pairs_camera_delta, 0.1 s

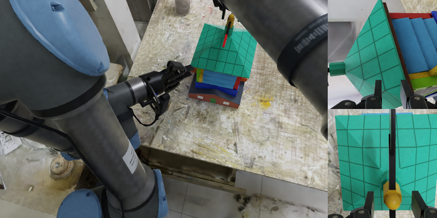R 201 -277 634, 12 39 91, 94 25 -23, 41. L 80 -125 707, 84 -37 39, -15 54 83, 22. Camera 885, -13 -40 -91

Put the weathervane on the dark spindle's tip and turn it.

R: position x=+1 y=+1 z=+5 rotation rx=-0.2 ry=-0.1 rz=+0.0 grip=-1 | L: position x=+0 y=+0 z=+0
